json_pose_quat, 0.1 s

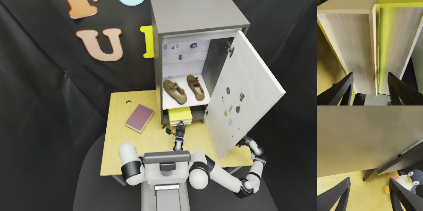R 272 -461 271, 61 75 -26, 69 -34 64, 53. L 422 -151 175, 95 -23 -19, 19 -4 98, 46. Camera -195 23 1364, 56 0 -83, -4 -100 -3
{"right": {"position": [0.272, -0.461, 0.271], "rotation": [0.053, -0.550, -0.570, -0.608], "gripper": 0.053}, "left": {"position": [0.422, -0.151, 0.175], "rotation": [0.499, 0.607, 0.479, 0.393], "gripper": 0.046}}

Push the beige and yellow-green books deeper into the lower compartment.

{"right": {"gripper": 0.054}, "left": {"position": [0.435, -0.147, 0.178], "rotation": [0.500, 0.600, 0.478, 0.401], "gripper": 0.047}}
